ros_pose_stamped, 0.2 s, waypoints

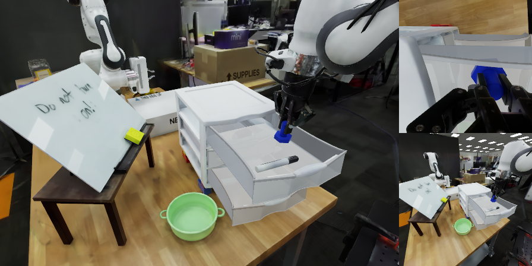R 439 -51 285, 13 -7 -99, -91 39 -15, 23. Camera 204 510 594, 63 -60 -49, -70 -71 -4
pose: {position: {x: 0.4388, y: -0.0512, z: 0.2847}, orientation: {x: -0.547, y: 0.834, z: -0.068, w: 0.035}}
gripper: {position: 0.0230}

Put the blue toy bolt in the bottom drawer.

pose: {position: {x: 0.4010, y: -0.0125, z: 0.3534}, orientation: {x: -0.546, y: 0.833, z: -0.073, w: 0.045}}
gripper: {position: 0.0000}
